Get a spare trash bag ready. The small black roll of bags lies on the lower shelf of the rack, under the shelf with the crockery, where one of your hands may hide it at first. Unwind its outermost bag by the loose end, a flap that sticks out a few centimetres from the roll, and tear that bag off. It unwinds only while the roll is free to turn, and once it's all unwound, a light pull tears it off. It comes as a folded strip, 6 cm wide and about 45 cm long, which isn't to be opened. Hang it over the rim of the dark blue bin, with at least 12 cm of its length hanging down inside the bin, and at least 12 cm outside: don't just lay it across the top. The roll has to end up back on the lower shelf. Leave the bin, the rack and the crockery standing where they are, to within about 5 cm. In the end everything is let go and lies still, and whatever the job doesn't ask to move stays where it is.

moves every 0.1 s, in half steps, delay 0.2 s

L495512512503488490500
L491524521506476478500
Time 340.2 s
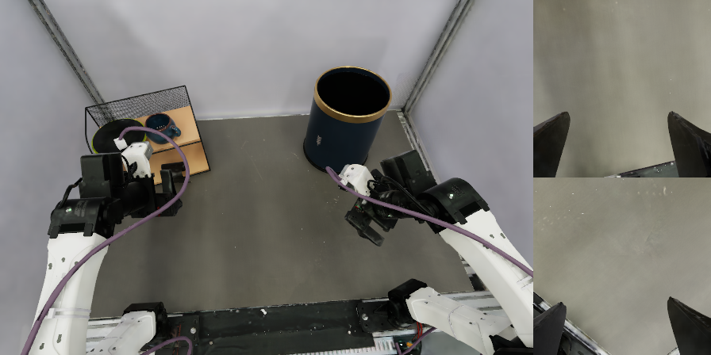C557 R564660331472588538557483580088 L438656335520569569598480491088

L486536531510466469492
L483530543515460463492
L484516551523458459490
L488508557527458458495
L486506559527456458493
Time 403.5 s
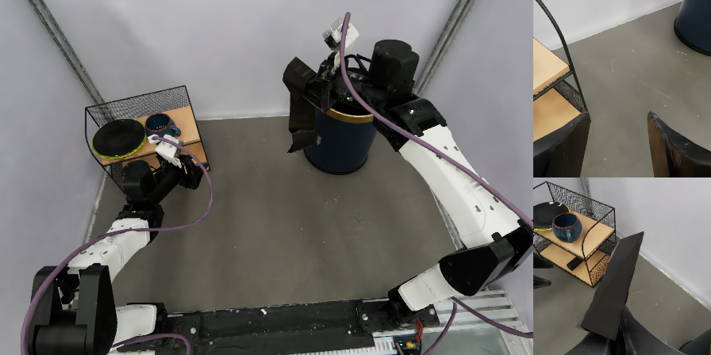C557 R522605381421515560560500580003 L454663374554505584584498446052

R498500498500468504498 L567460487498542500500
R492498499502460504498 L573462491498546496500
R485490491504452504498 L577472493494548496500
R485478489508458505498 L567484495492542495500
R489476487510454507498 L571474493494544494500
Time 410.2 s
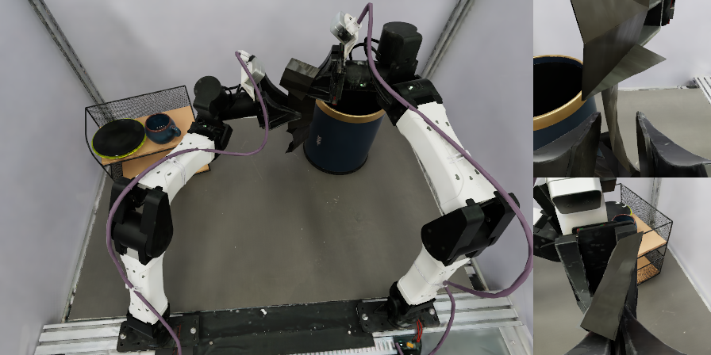C557 R521605382403510520521502598003 L520622380598479500500501400032

L521534515490498503484
L517538515490498503484
L515538515492500503488
L515536515492500501500
L515536515492500501500
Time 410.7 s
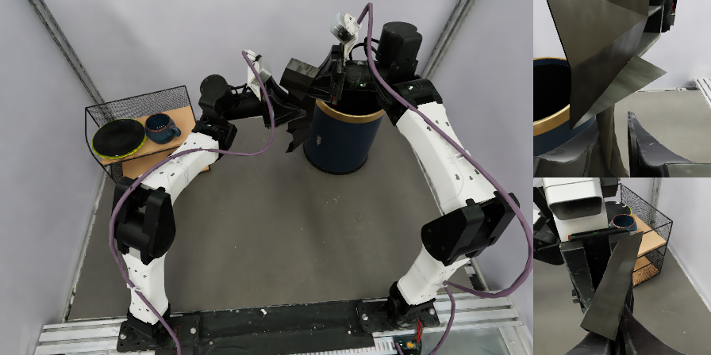C557 R521605382403510520521502598003 L522622380598479500500501400017

L513532513492500501500
L508518507494500502491
L502502498498500500491
L500492494500500500494
L498492496
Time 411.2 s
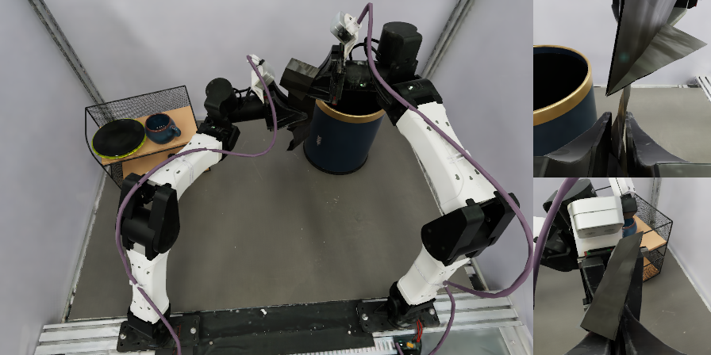C557 R521605382403510520521502598003 L523627382598480502501497400006

L498494496
L498494496
L498494496
L498494496
L498492496
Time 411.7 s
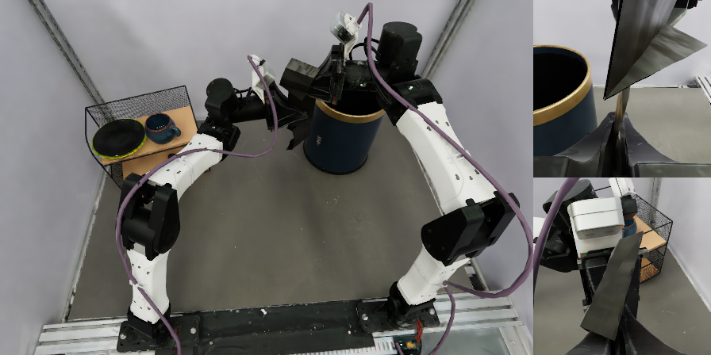C557 R521605382403510520521502598003 L524627382598480502501497400006

L498492496
L498492496
L498492496
L498492496
L498492496
L498492496
L498494498
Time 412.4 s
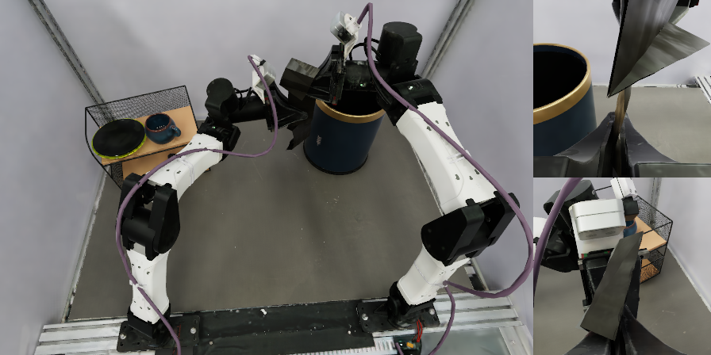C557 R521605382403510520521502598003 L524628382598481502501496400006

L498496498
hold
hold
hold
hold
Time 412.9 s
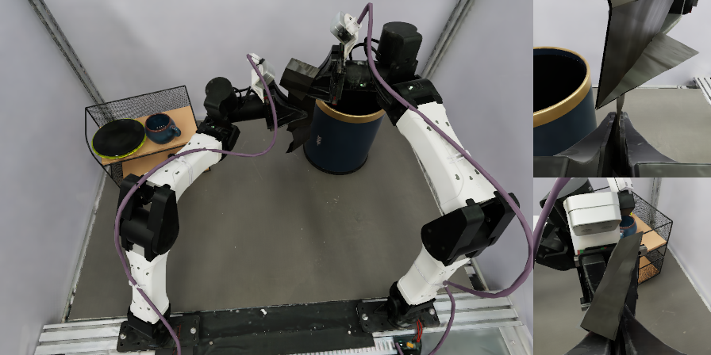C557 R521605382403510520521502598003 L523626382598480502501497400006

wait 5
L500508500
L502516500
L500518500
L502524500500500502500
L500526502
L500524502
L500526500502500502500
L502528500
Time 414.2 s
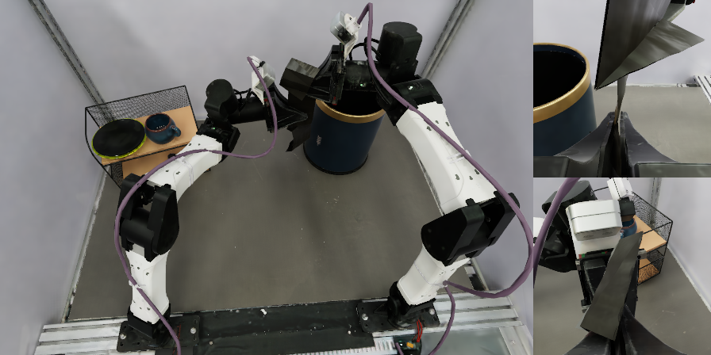C557 R521605382403510520521502598003 L523629382598481502501496400006

L502528500502502504500
L502526500
L502528500
L502532500
L502536500500502504500
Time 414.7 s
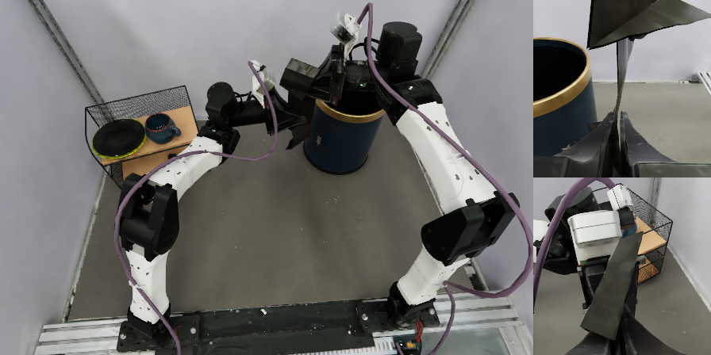C557 R521605382403510520521502598003 L523631382598482502502497400006

L502536500
L502536500500502504500
L502538498
L502536498500502504500
L502536498
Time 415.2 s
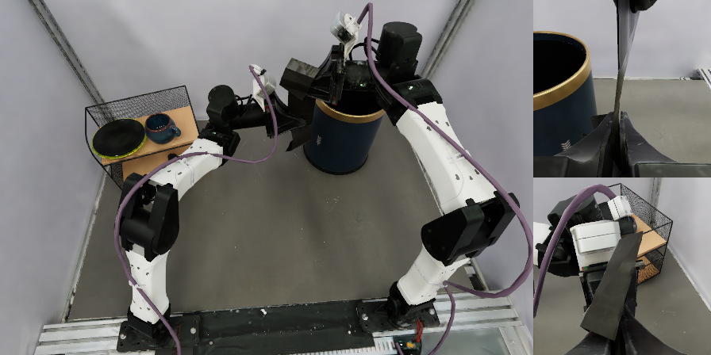C557 R521605382403510520521502598003 L523634382599483502502497400006

L502534498500502504500
L502534498
L504536498500502504500
L502540500500502506500
R500496500 L502544500498502506500
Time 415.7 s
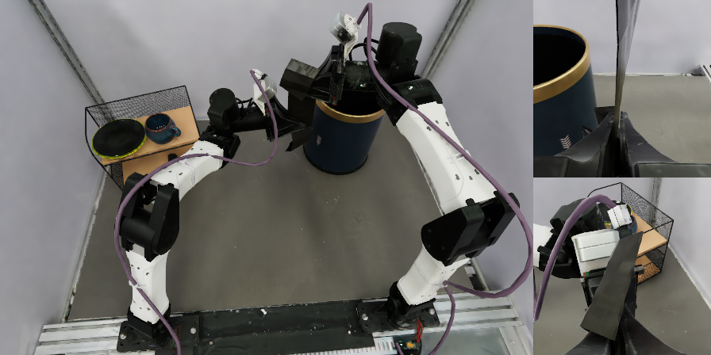C557 R521606381403511520521503598003 L523636382599484502502498400006

R500494500 L502546500496504506500
R500494500 L502550498493504508500
R500492500 L502554498491504507500
R500492500 L504558498491504507500
R500490500 L504564498489504509500
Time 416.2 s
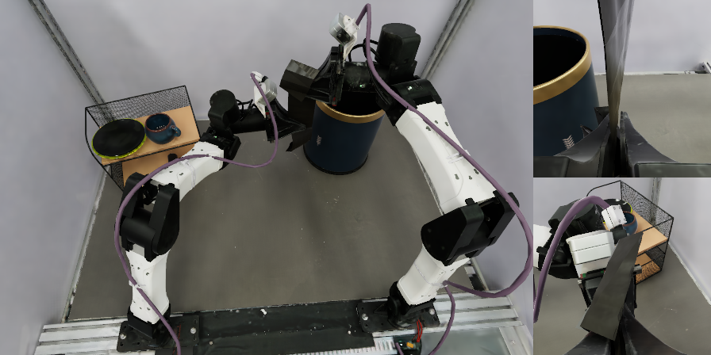C557 R521606382403511521521503598003 L523637382599484502502501400006

R500490498 L504568498489504509500
R500488498 L502570500487504511500
R500488496 L502574500485504511500
R500488496 L502580500483504513500
R500488496 L504584498481504513500
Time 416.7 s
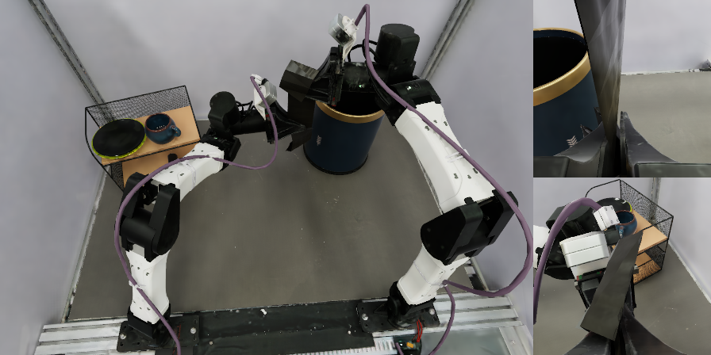C557 R521607382403512521521504598003 L523638382599484502503505400006

R500488496 L500500500500500500500
R500488496
R500488496
R500490496 L502504500
R500492496 L502508500
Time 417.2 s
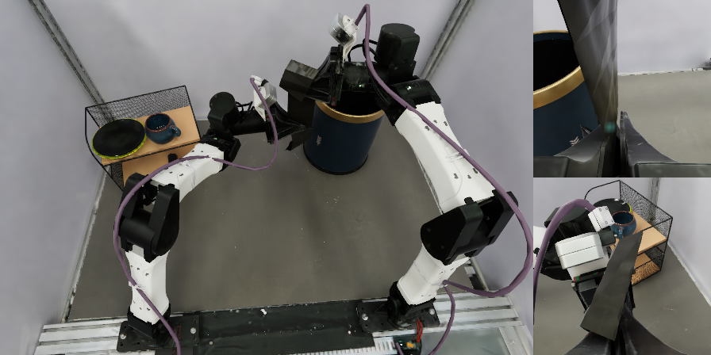C557 R521606382403511521521503598003 L523637382599483502503508400006

R500494496 L502508500
R500494496 L500508502
R500494496 L500508500498500502516
R500494496 L502508500498500502516
R500494496 L502508500498502502513
R500494496 L500508502
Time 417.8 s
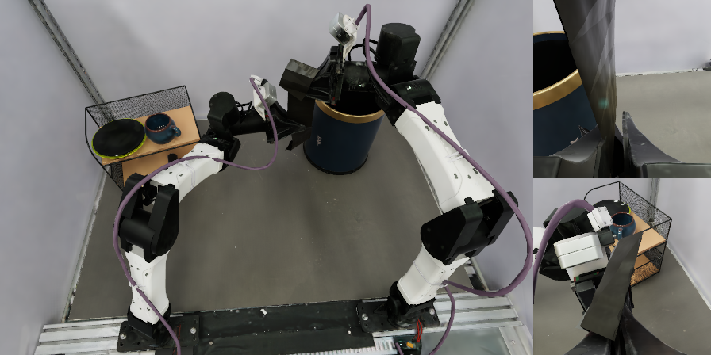C557 R521606382403511521521502598003 L523637382599483502503508400020

R500496496 L500508502
R500498496 L502506500
R500506498 L502504500
R500512500 L476498498502500498510
R500516502494502498498 L448498496504500498510
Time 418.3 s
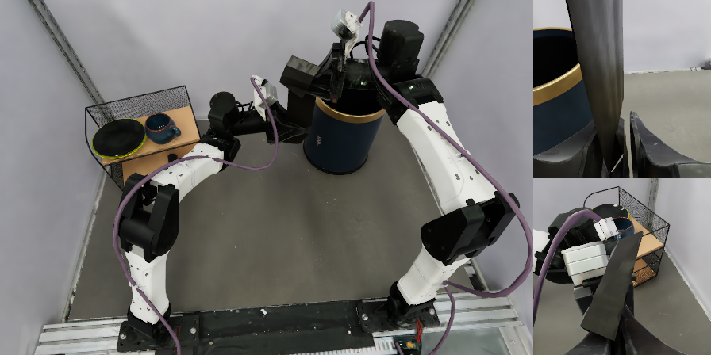C557 R521603382403509521521499598003 L523638382599484502503505400022

R500514502494502498498 L426498493504500498518
R500514502494502498498 L406496494504498498512
R500514502494502498498 L405490487502490502518
R500514502 L415490476502484506510
R500512504496512498498 L434504465499480512516
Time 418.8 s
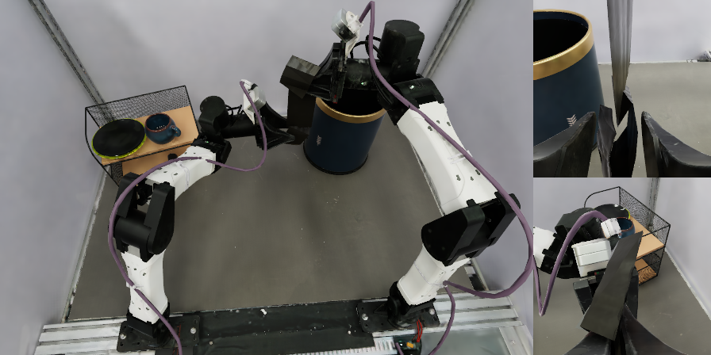C557 R521604382403510521521500598003 L515643382599486503503502400043

R500510504496522498498 L446518470497476516510
R500508504498528500498 L455532483495474516508
R500500504500524500498 L464534500495476512500
R498496506502520502498 L466538506495476512510
R499494512504520502498 L467532508497478510509
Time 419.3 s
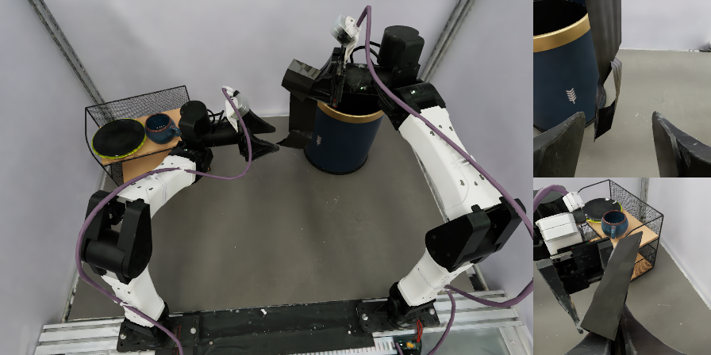C557 R522606381405512528529502596003 L505643375599493511511499401060

R497502514502520502498 L466526504497480510507
R497502512502518502498 L468516502501482508500
R495496512502516502498 L468512500501482508500
R497494510504516502498 L470514500501484508500
R497494510504516502498 L470514498501484508500
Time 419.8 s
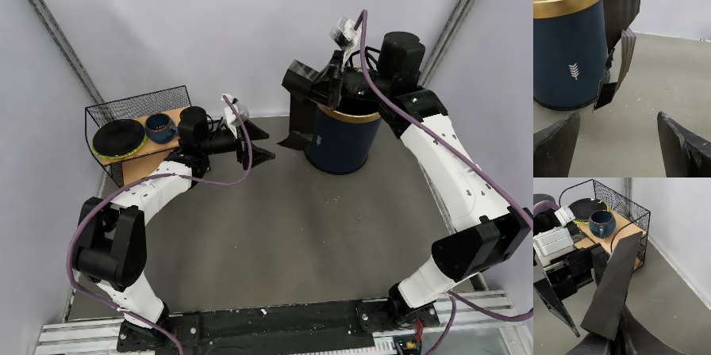C557 R522606380408513538538502592003 L502648375598499520520495402069

R497496508502512502498 L472512500502486506500
R497494510502524502498 L476508502504488504500
R499496510504536502498 L480504503504490502500
R499496510504546502498 L482500505506492502500
R501490512506552504498 L482498503506494502500
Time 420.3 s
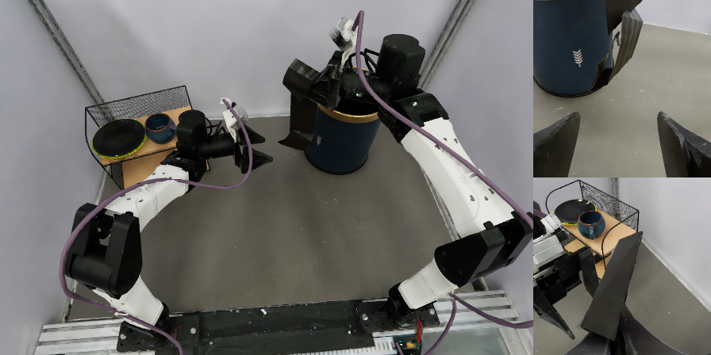C557 R522606381412514546547502588003 L500651374597503525525493404070

R509484521506558504498 L484496501506494500500
R510488527506560504498 L484494501508494501500
R512494529504548504498 L486494501508496501500
R512496529504534504498 L490492503508496501500
R514496527504522504498 L496494504
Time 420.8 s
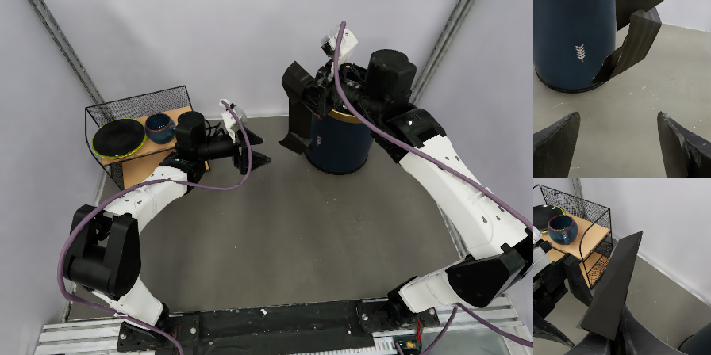C557 R520606377427514567567500574003 L499652374596505527528493404070

R509494521504514506498
R503492516504508506498
R499492512504506506498
R499492510506504504498
R497494508
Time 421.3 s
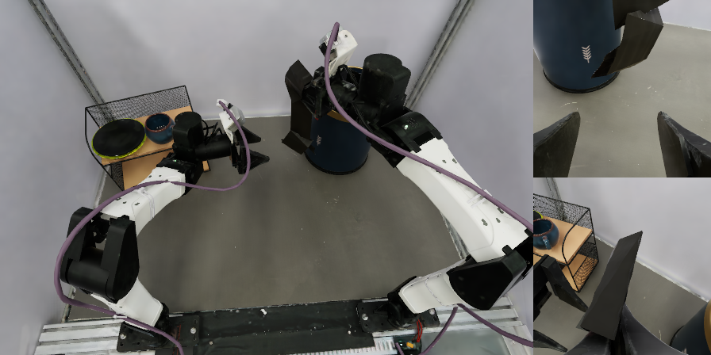C557 R522606379434515574575500566003 L498651374596504529529496404070

R498498506
R498498502
hold
hold
R498504500
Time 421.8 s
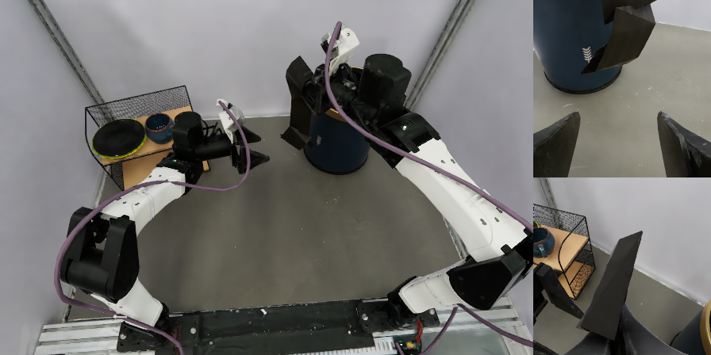C557 R522605380436511576576500565003 L498650374596504529529497404070

R498504500
R498504500
hold
R500504500
R500504500
hold
R498504500
R498504500
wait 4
R498504500498486500498 L498498504498514496486
R498504498498476500498 L495496508500524494486
R496502498498470500498 L495494512500532494489
R496500498498468500498 L493492520501538492483
R490496493500464500498 L495486518501542492484
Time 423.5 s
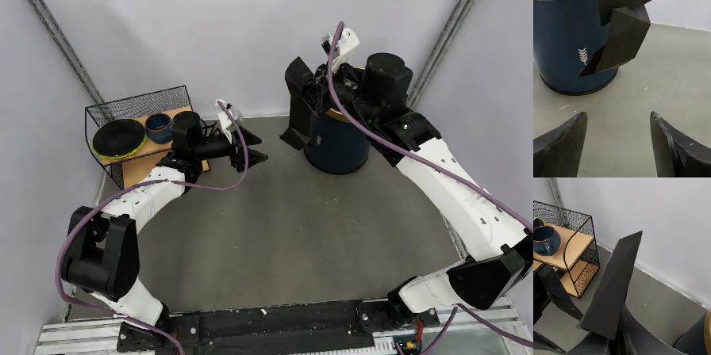C557 R522606381431512571572501569003 L497651375597502523523496403056

R491486489502460500498 L495484512501544492488
R493482487504456500498 L496488504500534494500
R493480487506450500498 L498492498498524496500
R493484485506446500498 L498496494498514498500
R491490483504442500498 L500496500498508498500
